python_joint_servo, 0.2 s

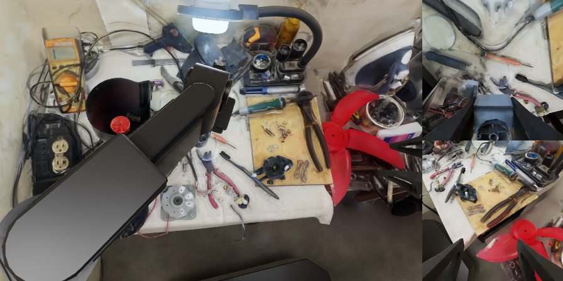R joints -47 80 42 -122 -88 8 48, 489 -260 159, 53 56 -64, 73 -69 0, 65. L joints 103 -19 -110 75 110 21 -76, 660 90 116, 4 -2 -100, -50 -87 -1, 42. Torso joints 200. Base. Camera 396 175 716, 34 -14 -93, -22 -97 7
right.servo_j([-0.826, 1.391, 0.739, -2.122, -1.538, 0.134, 0.845])
right.gripper.move(0.065)
left.servo_j([1.805, -0.338, -1.914, 1.304, 1.925, 0.375, -1.325])
left.gripper.move(0.042)
torso.move(0.200)
base.move(0.000, 0.000, 0.000)

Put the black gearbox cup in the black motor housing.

right.gripper.move(0.066)
left.servo_j([1.830, -0.344, -1.908, 1.299, 1.927, 0.371, -1.333])
left.gripper.move(0.026)
base.move(0.000, 0.000, 0.001)
